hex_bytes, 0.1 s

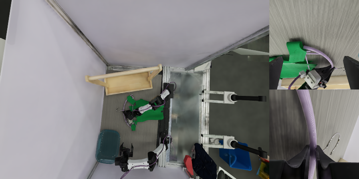R -134 1237 -206, -74 63 -23, -64 -77 -6, 10. L -83 1134 -543, 2 99 16, -100 1 7, 88. Camera 1258, 0 100 6, 100 0 0

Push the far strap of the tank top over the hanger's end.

800800800800800800FF38008008008008008000BA
